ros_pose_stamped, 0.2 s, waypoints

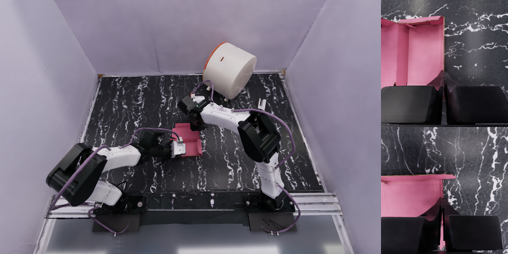R 351 -25 40, 46 -7 -88, 3 -100 9, 2. L 208 70 28, 11 -81 -58, -99 -4 -13, 1. Camera -127 16 856, 51 0 -86, -1 -100 0
right_pose: {position: {x: 0.3514, y: -0.0249, z: 0.0400}, orientation: {x: 0.970, y: 0.025, z: 0.237, w: 0.040}}
right_gripper: {position: 0.0016}
left_pose: {position: {x: 0.2080, y: 0.0699, z: 0.0278}, orientation: {x: 0.619, y: -0.636, z: 0.370, w: 0.275}}
left_gripper: {position: 0.0009}

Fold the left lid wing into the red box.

right_pose: {position: {x: 0.3453, y: -0.0259, z: 0.0399}, orientation: {x: 0.973, y: 0.029, z: 0.227, w: 0.040}}
right_gripper: {position: 0.0000}
left_pose: {position: {x: 0.2077, y: 0.0698, z: 0.0279}, orientation: {x: 0.619, y: -0.636, z: 0.370, w: 0.275}}
left_gripper: {position: 0.0000}
